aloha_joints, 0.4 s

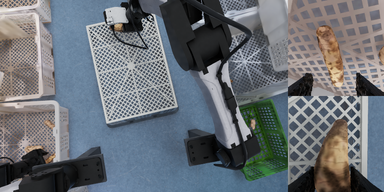R joints 19 157 111 -29 -20 -72, 493 -3 173, 12 40 -91, 99 3 15, 39. L joints 86 155 47 10 -3 -25, 10 434 45, -5 -15 -99, 93 35 -10, 51. Camera 143 -17 862, 9 -2 -100, -17 -98 1
[1.497, 2.708, 0.824, 0.168, -0.051, -0.444, 0.54, 0.323, 2.736, 1.946, -0.513, -0.354, -1.264, 0.42]

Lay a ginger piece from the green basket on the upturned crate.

[1.504, 2.769, 0.849, 0.224, -0.050, -0.454, 0.53, 0.329, 2.732, 1.920, -0.477, -0.352, -1.264, 0.00]
